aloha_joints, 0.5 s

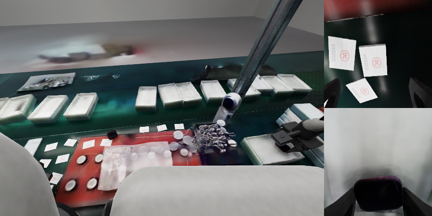R joints -83 83 -109 -90 -6 -14 -44, 302 -441 47, -1 0 -100, 98 21 -1, 48. L joints -83 109 -113 -99 -16 -18 -41, 155 487 52, -1 1 -100, -100 3 1, 73. Torso joints 538. Base. Camera 63 59 519, 70 1 -72, 0 -100 -1
[-1.450, 1.896, -1.979, -1.721, -0.274, -0.308, -0.717, 0.81, -1.444, 1.454, -1.895, -1.579, -0.101, -0.243, -0.774, 0.53, 0.538, 0.000, 0.000, 0.000]

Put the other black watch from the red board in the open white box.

[-1.450, 1.896, -1.979, -1.721, -0.274, -0.308, -0.717, 0.82, -1.503, 1.483, -1.895, -1.598, -0.101, -0.248, -0.834, 0.78, 0.538, 0.000, 0.000, 0.001]
